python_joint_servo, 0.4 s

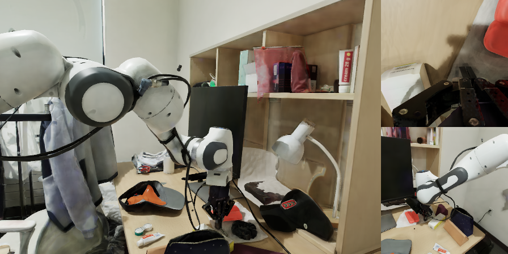R joints -4 61 15 -70 -20 129 110, 736 76 19, -1 -5 -100, 100 -5 -1, 3. Camera 234 -495 472, 54 83 -14, 84 -55 2
arm.servo_j([-0.071, 1.070, 0.267, -1.230, -0.347, 2.249, 1.925])
arm.gripper.move(0.003)

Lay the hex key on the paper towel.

arm.servo_j([-0.059, 1.073, 0.254, -1.220, -0.345, 2.250, 1.940])
arm.gripper.move(0.016)
